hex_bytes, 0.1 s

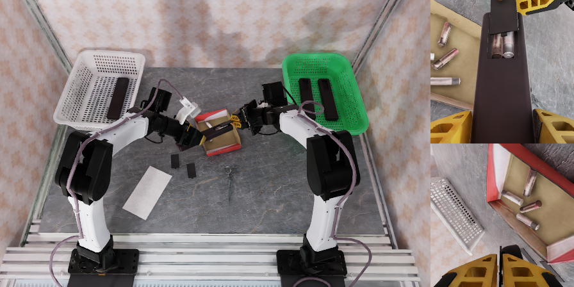R 63 874 584, -72 62 31, 35 71 -61, 1. L -46 873 517, 79 61 7, 46 -51 -73, 47. Camera 981, 0 87 49, 100 0 0

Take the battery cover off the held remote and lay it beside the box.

8137F57E3800800800FFF800800800800800800FC9
